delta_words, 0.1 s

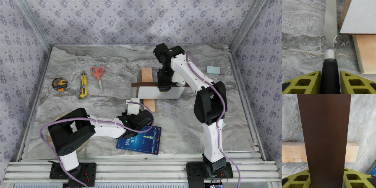R 103 845 519, -11 99 0, 6 1 -100, 22. L -36 922 424, 1 62 78, 100 -1 -1, 21. Camera 971, 0 87 49, 100 0 0

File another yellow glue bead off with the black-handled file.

R left 5 down 9 away 4 cw 1 close 22 L right 15 down 11 near 6 tipnear 1 cw 1 tipleft 1 close 21
